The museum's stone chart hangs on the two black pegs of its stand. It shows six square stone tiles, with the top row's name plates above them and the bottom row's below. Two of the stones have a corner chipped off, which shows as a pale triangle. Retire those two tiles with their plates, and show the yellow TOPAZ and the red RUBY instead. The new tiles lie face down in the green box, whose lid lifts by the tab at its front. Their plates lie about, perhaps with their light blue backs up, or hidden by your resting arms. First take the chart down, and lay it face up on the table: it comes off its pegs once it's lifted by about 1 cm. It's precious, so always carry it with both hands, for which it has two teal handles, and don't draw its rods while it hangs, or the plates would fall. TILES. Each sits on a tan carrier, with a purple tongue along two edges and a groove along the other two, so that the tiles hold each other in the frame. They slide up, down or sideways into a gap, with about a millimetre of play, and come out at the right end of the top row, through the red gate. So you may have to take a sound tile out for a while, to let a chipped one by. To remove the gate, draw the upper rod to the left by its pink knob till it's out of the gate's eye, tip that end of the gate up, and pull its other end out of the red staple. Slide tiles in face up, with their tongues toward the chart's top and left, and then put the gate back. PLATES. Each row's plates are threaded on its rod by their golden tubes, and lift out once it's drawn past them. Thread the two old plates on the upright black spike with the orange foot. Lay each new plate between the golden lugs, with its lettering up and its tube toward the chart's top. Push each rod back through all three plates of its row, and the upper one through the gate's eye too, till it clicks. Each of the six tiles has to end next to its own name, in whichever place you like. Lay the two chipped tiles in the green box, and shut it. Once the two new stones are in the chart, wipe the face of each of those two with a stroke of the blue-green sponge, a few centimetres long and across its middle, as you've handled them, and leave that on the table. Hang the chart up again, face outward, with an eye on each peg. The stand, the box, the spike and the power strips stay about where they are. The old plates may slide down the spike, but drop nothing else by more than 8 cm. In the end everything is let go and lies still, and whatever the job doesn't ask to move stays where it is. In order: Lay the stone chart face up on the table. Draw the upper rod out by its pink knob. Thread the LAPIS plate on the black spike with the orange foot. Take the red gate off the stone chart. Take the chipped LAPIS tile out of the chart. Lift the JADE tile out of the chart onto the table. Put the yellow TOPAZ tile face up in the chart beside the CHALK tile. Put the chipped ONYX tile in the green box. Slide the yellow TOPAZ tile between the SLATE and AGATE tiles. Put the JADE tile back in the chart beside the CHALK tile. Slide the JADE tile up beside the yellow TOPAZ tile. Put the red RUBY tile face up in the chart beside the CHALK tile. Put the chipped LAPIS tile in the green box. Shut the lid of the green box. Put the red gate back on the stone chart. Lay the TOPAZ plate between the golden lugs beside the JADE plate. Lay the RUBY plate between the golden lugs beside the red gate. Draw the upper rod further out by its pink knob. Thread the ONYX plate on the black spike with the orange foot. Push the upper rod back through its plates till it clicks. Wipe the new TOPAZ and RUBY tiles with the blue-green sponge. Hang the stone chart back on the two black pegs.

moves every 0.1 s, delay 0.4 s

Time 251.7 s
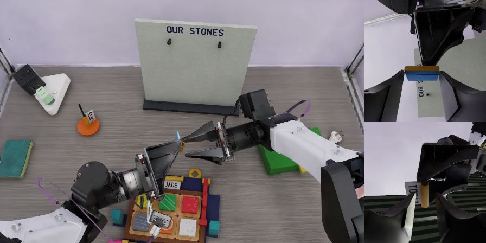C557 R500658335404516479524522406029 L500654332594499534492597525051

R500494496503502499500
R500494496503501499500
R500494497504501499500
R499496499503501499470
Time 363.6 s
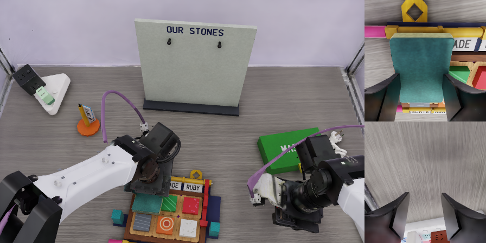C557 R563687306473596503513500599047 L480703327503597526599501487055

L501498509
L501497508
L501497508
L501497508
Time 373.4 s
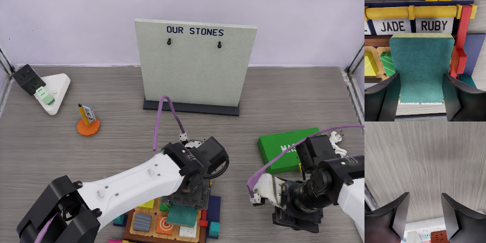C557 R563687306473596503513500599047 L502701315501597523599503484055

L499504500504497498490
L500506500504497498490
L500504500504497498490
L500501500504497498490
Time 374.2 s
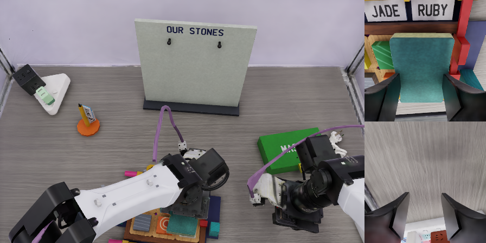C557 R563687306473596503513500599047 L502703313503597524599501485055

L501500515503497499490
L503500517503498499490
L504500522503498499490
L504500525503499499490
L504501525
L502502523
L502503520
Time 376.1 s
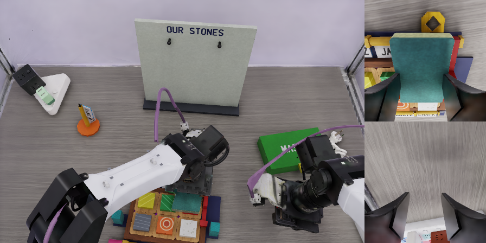C557 R563687306473596503513500599047 L505702328505596528599499487055

hold
hold
hold
hold
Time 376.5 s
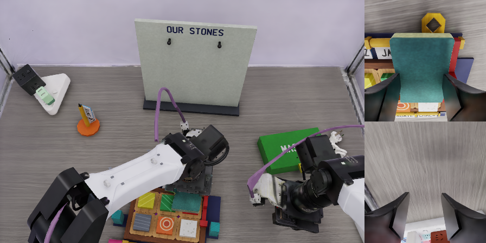C557 R563687306473596503513500599047 L505703328504596528599499487055

hold
hold
L500494498
L500487498
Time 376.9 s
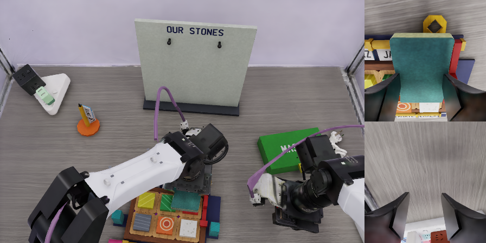C557 R563687306473596503513500599047 L504702328504596527599500486055

L488486493
L477486488
L464489482
L457487479
L470488486
L476489489503500496490
L477490489504501495490
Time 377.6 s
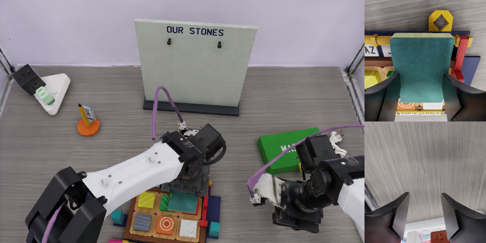C557 R563687306473596503513500599047 L499702326502597525599501487055

L480493489503501496490
L475491488504501496490
L474490489504501495490
L478494488503501496490
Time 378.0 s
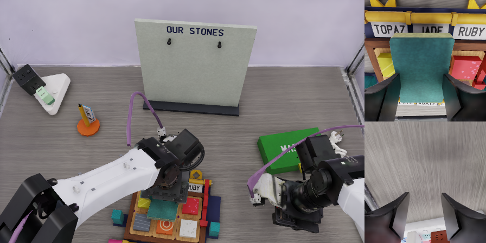C557 R563687306473596503513500599047 L488701321500597524599503487055

L488492493503501496490
L502492501504501495490
L505499500503502496490
L504504499503501496490
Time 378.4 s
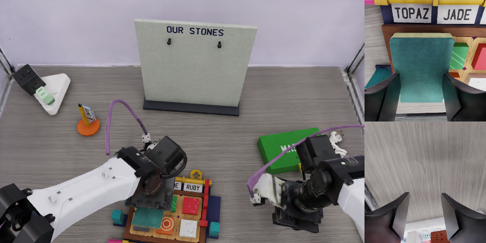C557 R563687306473596503513500599047 L477701316499597523599503488055

L503508498503501497490
L503511498502501497490
L504507499502501497490
L504504500502501497490
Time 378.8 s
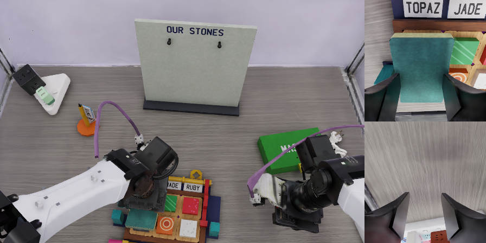C557 R563687306473596503513500599047 L477700316501597525599502487055

L503503499
L502504497
L502504502
L503504506
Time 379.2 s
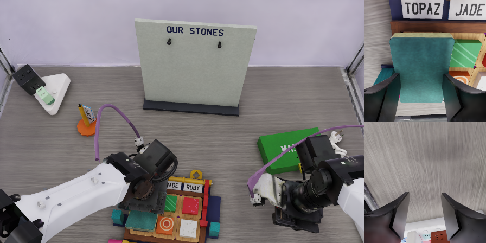C557 R563687306473596503513500599047 L477702317502596526599501487055

L503502512
L504502516
L505500521
L505500523
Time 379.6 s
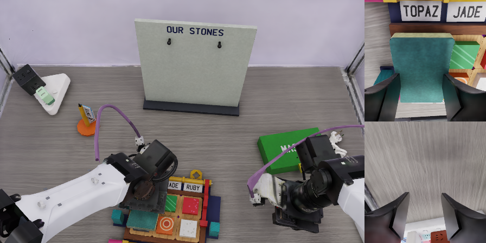C557 R563687306473596503513500599047 L478702317503596527599501487055

L504501523
L503501521
L503501516
L503500516
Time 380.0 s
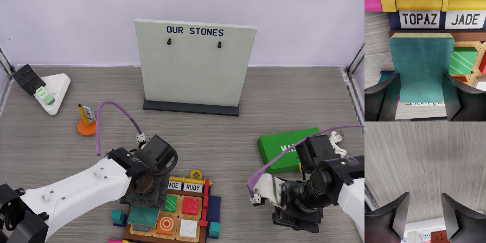C557 R563687306473596503513500599047 L478702321504597526599500486055

L503500516
L503500517
L503500517
L503501516
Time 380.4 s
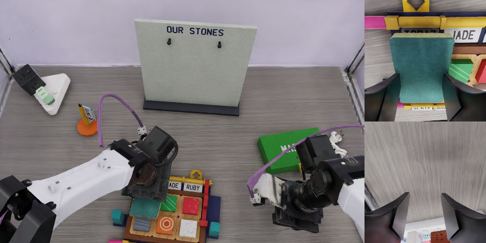C557 R563687306473596503513500599047 L479703325504597525599500486055

L503499516
L503499516
L503499513503499499490
L502500509
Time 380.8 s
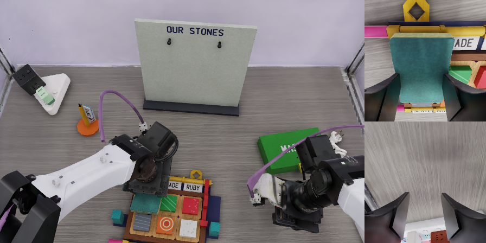C557 R563687306473596503513500599047 L479703327504597525599500486055

L502500507
L502499507
L503499507
L503499507
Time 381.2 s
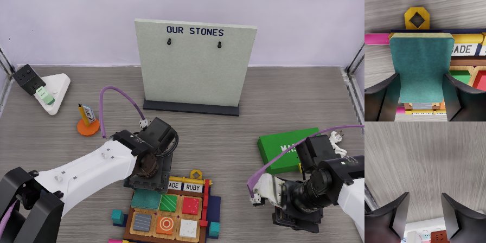C557 R563687306473596503513500599047 L479703330504597525599500486055

L502499506
L502499505
L502499504
L501500503
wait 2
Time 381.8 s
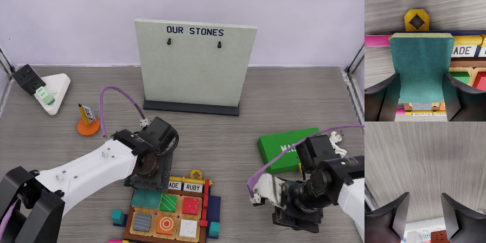C557 R563687306473596503513500599047 L480703331504596526599500486055

hold
hold
hold
hold
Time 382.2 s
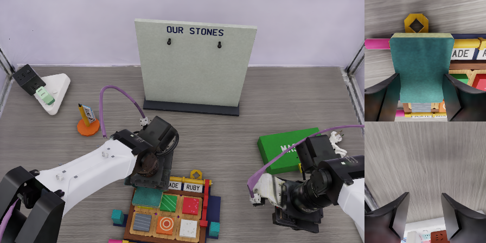C557 R563687306473596503513500599047 L480703331504596527599499487055

L500494498
L500488498
L499484498
L499481497
L497482494
L496483492
L487469492
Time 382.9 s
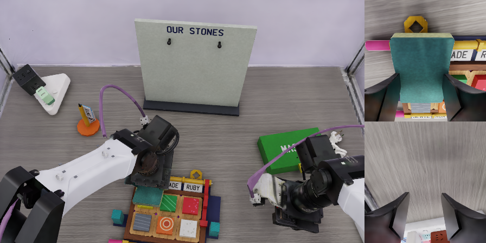C557 R563687306473596503513500599047 L481702333505596529599499487055

L480455493
L466453495
L457456496
L451465494
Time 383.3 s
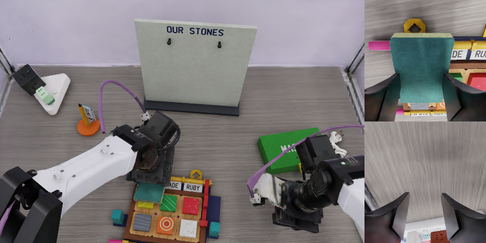C557 R563687306473596503513500599047 L480699333504596528599500487055

L463478489497503501490
L463492485496505501490
L462501482495505501490
L456504483495505501490
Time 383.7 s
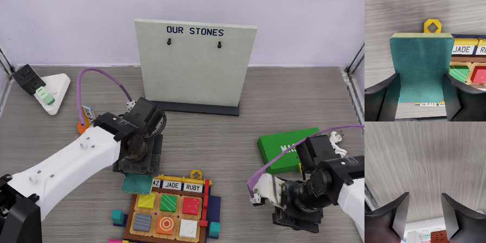C557 R563687306473596503513500599047 L470688337503595531600500491055

L465499490498504499490
L469501494500505498490
L471507494500506497490
L467513494500506497490
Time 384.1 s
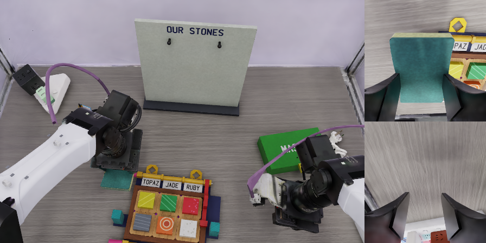C557 R563687306473596503513500599047 L458688336501596528600502491055

L474509495500505498490
L480514497501505498490
L489517497502506497490
L490523495501506497490
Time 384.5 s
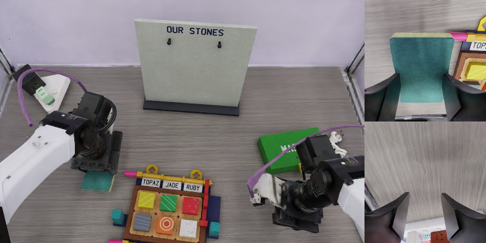C557 R563687306473596503513500599047 L444693336500596527600502492055

L493517495501504497490
L497516497501503497490
L503516497501504497490
L505519494499504497490
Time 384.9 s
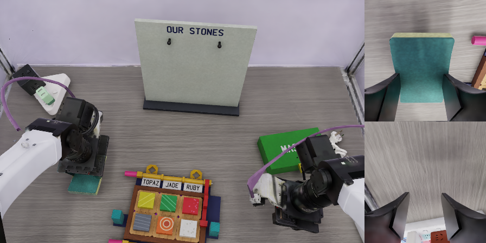C557 R563687306473596503513500599047 L439698336500596527599503490055

L505520493498503497490
L505516493498503497490
L504510492498503497490
L504506492498503497490
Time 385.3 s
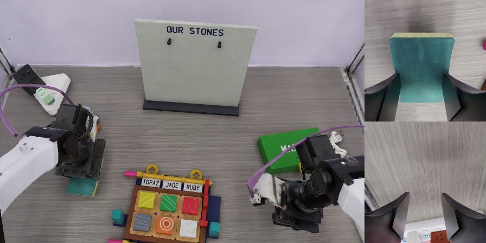C557 R563687306473596503513500599047 L437702338500595530599503489055

L504507491497503497490
L504510490497502498490
L503511489496502498490
L503513488496502498490
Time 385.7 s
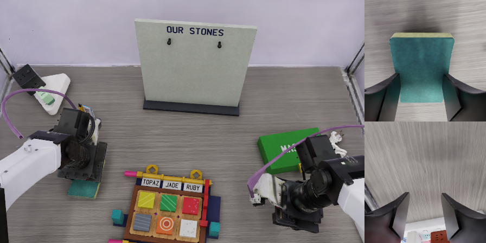C557 R563687306473596503513500599047 L437704338501595531599503489055

L503514489496502498490
L503512489497502498490
L503510489497502498490
L503507489497502498490
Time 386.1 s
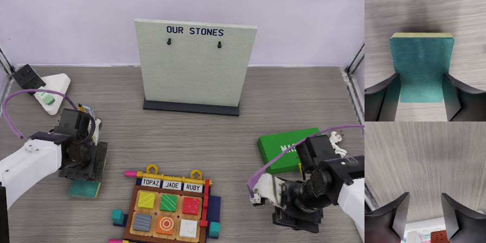C557 R563687306473596503513500599047 L437706338501595531599502489055

L503505490497502498490
L503505489497502498490
L503505489496502498490
L503504490497502498490
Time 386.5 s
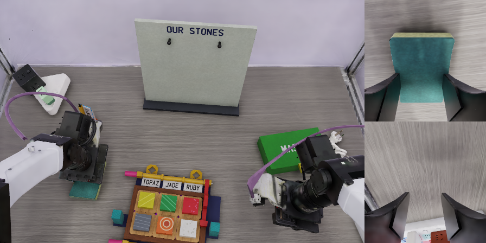C557 R563687306473596503513500599047 L437708338501595531599502489055

L503501493498502498490
L502501494
L501500496
L501499496
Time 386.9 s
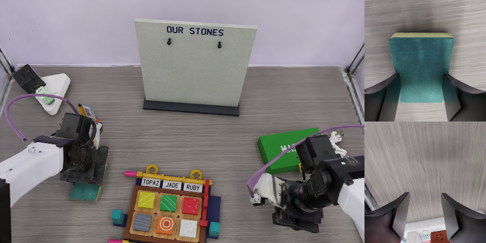C557 R563687306473596503513500599047 L438709337502595530599501488055

L500499497
L500499497
L500499497
L500499498
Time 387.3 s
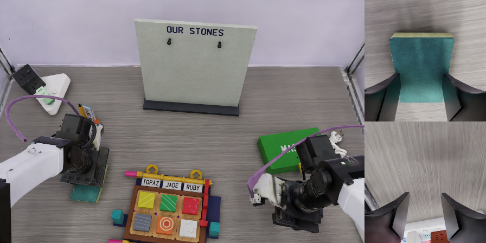C557 R563687306473596503513500599047 L438709336504596529599500487055

L499499498
hold
hold
hold
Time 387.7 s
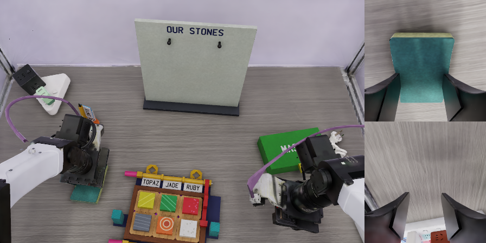C557 R563687306473596503513500599047 L438709336504596529599500487055

hold
R485500499 L499499500500500501533
R470500498 L499499501500500501533
R461501498 L499499501500500501531
R456501500501502501500 L500492503
R457501503502505500500 L500485504
R459499506503506500500 L500480505
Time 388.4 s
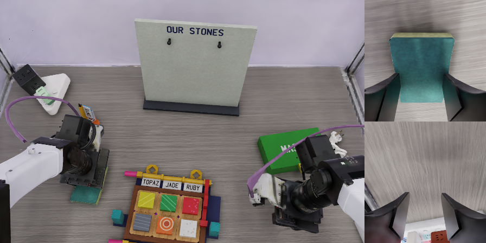C557 R561687305473596502511501599047 L438709335504596527599500487084

R456497508503506501500 L501475508503499500500
R455496509504506501500 L501472512505499500500
R457496509504506501500 L502473513505500500500
R454497508504505501500 L501476512504500500500
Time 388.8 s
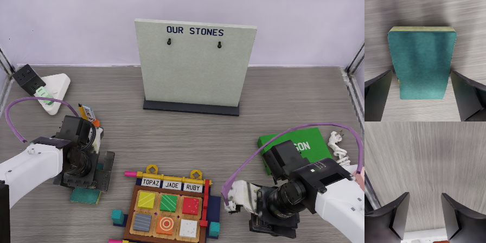C557 R547688302473596499508503600047 L438709332503597524599500487086

R453497508504506501500 L501479511504499500500
R457497508504505501500 L501482511504499500500
R458499508504505502500 L505483506503491500500
R461501507504505502500 L509483503503483499500
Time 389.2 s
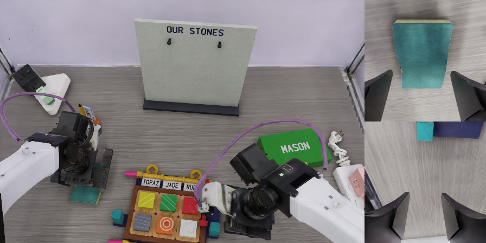C557 R535688301474596499509503600047 L438703333504597525599500487086

R470509508504505502500 L512483500504476499462
R479516509504504502500 L514483498504471499462
R489513509504504502500 L515484496504469499472
R494509508504503501500 L514487493502467499500
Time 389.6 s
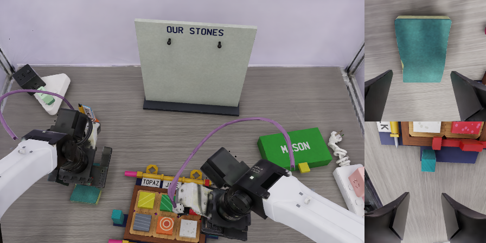C557 R524689301474597499510503599047 L438701332503597524600499491086

R497506505503502500500 L513490491501466500500
R498505504503502500500 L512491490501466500500
R498505503 L512491490501466500500
R499505502 L512489491501465500500
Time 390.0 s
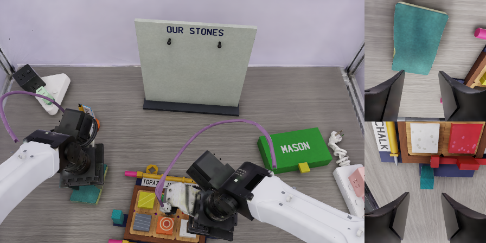C557 R519692302473596501512502599047 L442697329498597525599498514049

R499504502 L511489491501465500500
R499503501 L511489491501465501500
L512488492502465501500
L512486494503465501500
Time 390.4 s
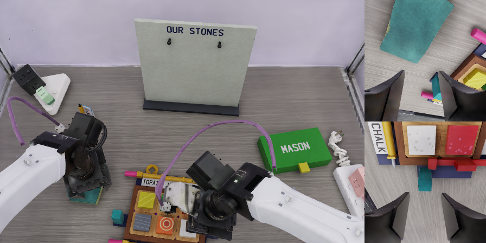C557 R519693303472596503513500599047 L446695324492597521591498541049

L513485495504465501500
L512485495504465501500
L512485494503466501500
L511486493503466501500
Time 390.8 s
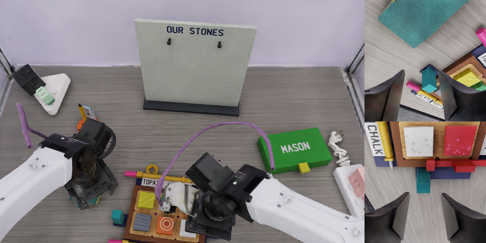C557 R519693304473596505514499599047 L450695319487598515576500566049

L511486493503466501500
L511486492502466501500
L511486492502466501500
L512486492502466501500
